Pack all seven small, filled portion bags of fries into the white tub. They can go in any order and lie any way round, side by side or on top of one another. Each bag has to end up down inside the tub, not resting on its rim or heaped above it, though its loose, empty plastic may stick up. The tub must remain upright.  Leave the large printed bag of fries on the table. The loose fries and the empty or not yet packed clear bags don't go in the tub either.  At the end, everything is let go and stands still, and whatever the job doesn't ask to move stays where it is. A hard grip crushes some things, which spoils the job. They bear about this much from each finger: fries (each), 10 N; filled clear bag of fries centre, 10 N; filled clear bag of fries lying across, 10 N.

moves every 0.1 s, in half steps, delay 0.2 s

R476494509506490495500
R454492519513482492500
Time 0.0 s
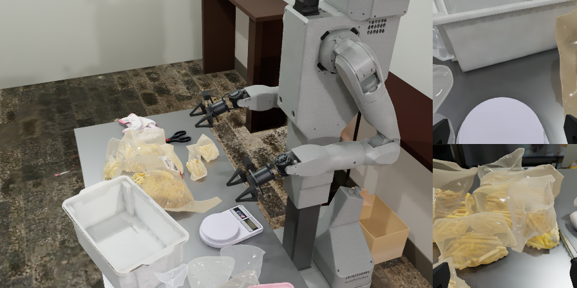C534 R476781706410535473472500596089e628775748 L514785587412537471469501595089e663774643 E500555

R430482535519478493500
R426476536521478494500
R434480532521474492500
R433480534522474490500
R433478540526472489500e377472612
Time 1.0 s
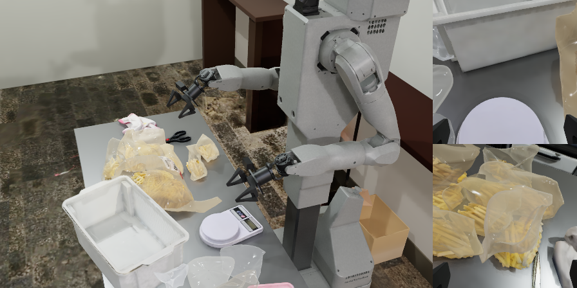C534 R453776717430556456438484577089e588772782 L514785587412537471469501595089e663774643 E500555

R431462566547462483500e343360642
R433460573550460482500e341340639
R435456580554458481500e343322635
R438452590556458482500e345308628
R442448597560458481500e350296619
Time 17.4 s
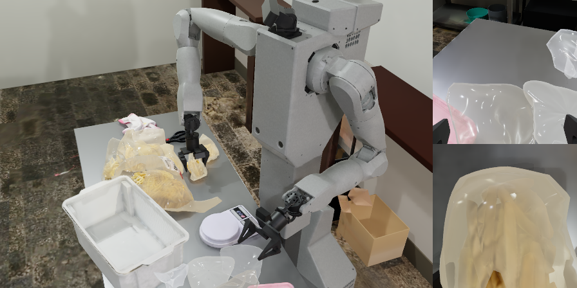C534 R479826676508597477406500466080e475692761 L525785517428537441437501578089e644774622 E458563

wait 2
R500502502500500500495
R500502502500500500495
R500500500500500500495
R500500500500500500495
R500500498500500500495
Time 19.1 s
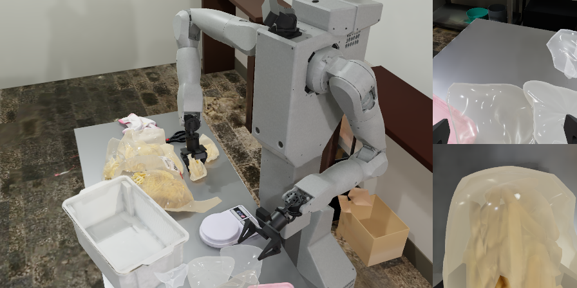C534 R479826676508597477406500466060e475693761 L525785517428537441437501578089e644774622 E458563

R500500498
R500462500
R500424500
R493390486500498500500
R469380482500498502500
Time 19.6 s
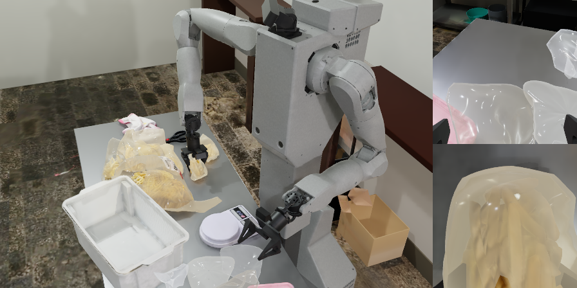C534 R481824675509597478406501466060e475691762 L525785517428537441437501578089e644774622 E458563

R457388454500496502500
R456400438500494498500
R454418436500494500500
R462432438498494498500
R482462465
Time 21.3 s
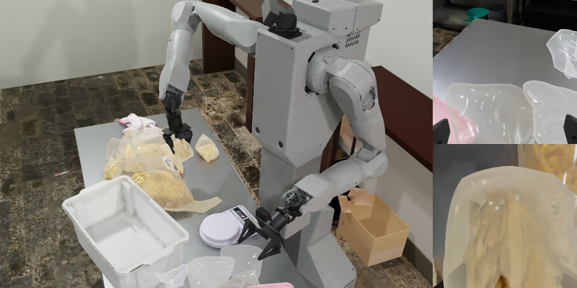C534 R465785652516597481410507457060e472686759 L525785517428537441437501578089e644774622 E458563

R458482432498492500500
R456486432500494500500
R456486430500494498500
R456488428500492498500
R454490429500492500500
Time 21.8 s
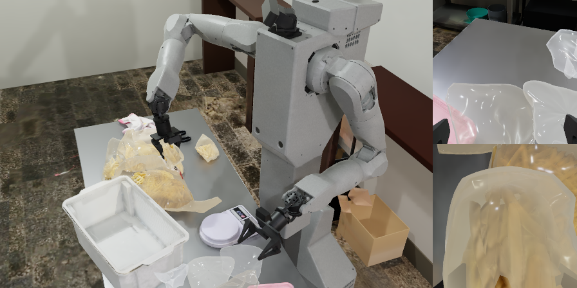C534 R456781638520597484413510452060e464698749 L525785517428537441437501578089e644774622 E458563

R456492428498494500500
R458496428498494498500
R456496430500494498500e474548431
R456496430500492498500e474546429
R460498428500494498500
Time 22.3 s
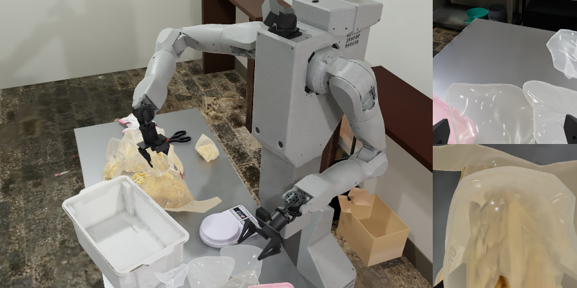C534 R445779623522597486416512447060e456709735 L525785517428537441437501578089e644774622 E458563

R464502434502494498500
R458496430500494498500
R456490428498494498500
R454492429498494500500
R458494430
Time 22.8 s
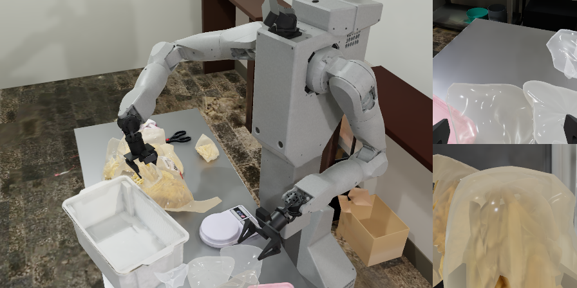C534 R436780608526596489419516444060e450717718 L525785517428537441437501578089e644774622 E458563

R460500430500496500500
R460504432500496498500
R460514434
R462520436
R467532442
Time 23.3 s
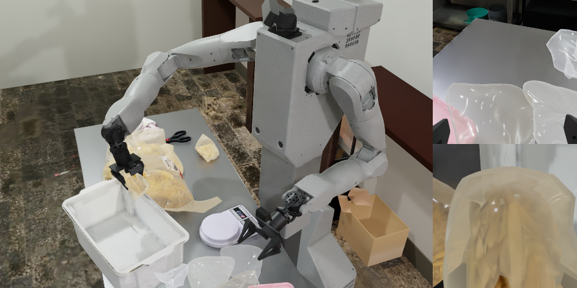C534 R426781593527596490421516441060e447720700 L525785517428537441437501578089e644774622 E458563

R471540446
R479552455
R484560463
R491568476
R495574484
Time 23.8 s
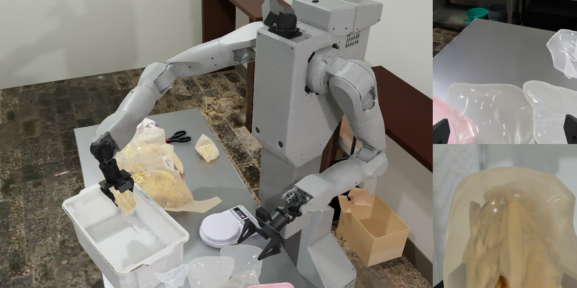C534 R418791581527596490421516441060e447725685 L525785517428537441437501578089e644774622 E458563

R504578496
R506578500
R506548502
R506542502
R502540502
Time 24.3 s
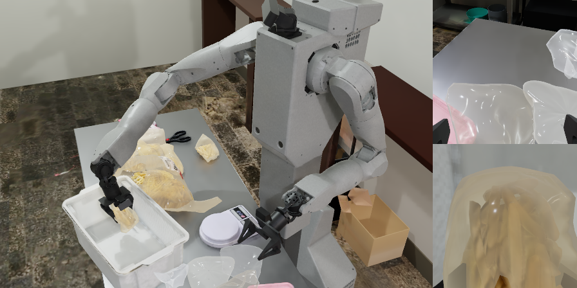C534 R417807578527596490421516441060e450731678 L525785517428537441437501578089e644774622 E458563

R500540500
R504530502
R504526504
R502522502
R500522502
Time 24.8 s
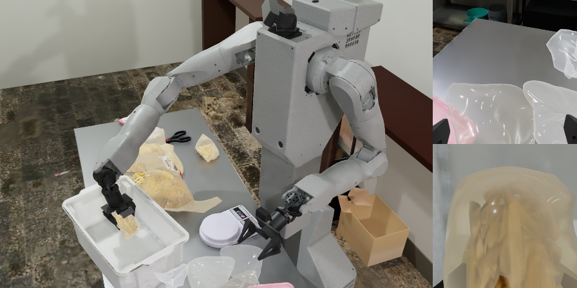C534 R418816579528596490421517441060e452735677 L525785517428537441437501578089e644774622 E458563

R502518502
R502518502
R502518502
R502518502
R500514502
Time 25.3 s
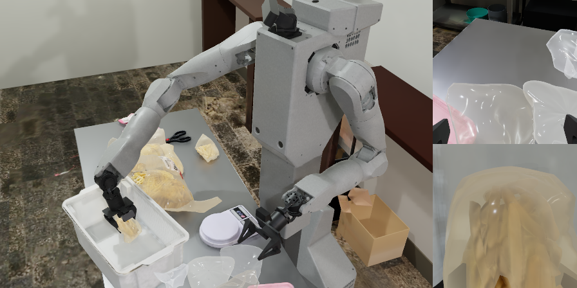C534 R418820579527596490421516441060e453736676 L525785517428537441437501578089e644774622 E458563

R500506500
hold
hold
hold
R498502502500498502514
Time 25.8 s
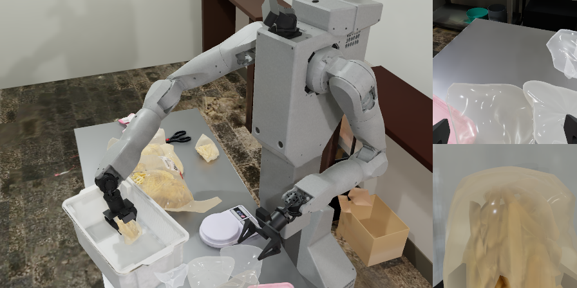C534 R419822579527596490421516441060e453737675 L525785517428537441437501578089e644774622 E458563

R500502500500498502514
R500500500500500500509
hold
hold
hold
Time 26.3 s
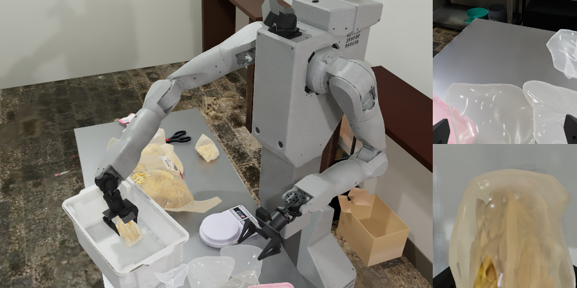C534 R418822579527596490421516441073e453736676 L525785517428537441437501578089e644774622 E458563

R496464500
R490426501498500498500
R484392501
R466370506494504500500
R469370522492504498500
R486380535492502496500
R501410548
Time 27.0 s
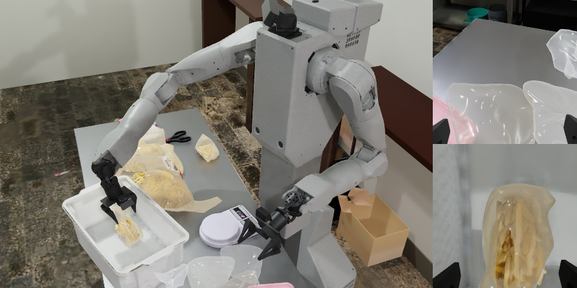C534 R418802578529595488422516439073e449731681 L525785517428537441437501578089e644774622 E458563

R507436554498502498500
R517456559
R524466565498502498500
R528476571496502500500
R528486575496502500500
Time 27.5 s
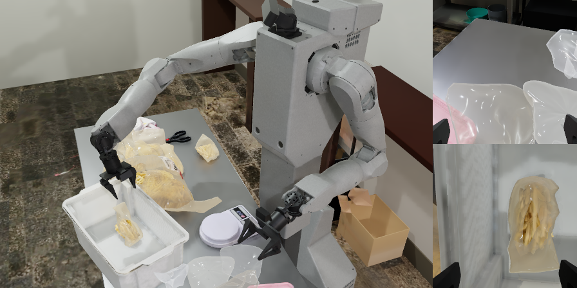C534 R421783588531594483423515439073e447723696 L525785517428537441437501578089e644774622 E458563

R531498578496502500500
R532502576
R534504576498500502500
R534506574496500502500
R534504574496500502500
